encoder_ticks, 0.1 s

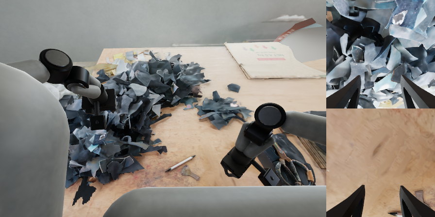R joints -23 67 -48 -132 -94 -74 -39, 301 -183 78, -1 -1 -100, -65 76 0, 43. L joints -44 72 -46 -113 -55 -43 -55, 476 270 192, 26 7 -96, -17 98 3, 52. Torso joints 610. Base. Camera 64 58 628, 70 -1 -72, -1 -100 0
1792,2814,1501,544,978,1203,1609,43,1552,2872,1520,764,1424,1555,1420,52,610,0,0,2048

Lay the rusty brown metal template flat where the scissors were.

1774,2733,1465,574,995,1166,1554,44,1552,2872,1520,764,1424,1555,1420,53,610,0,0,2048
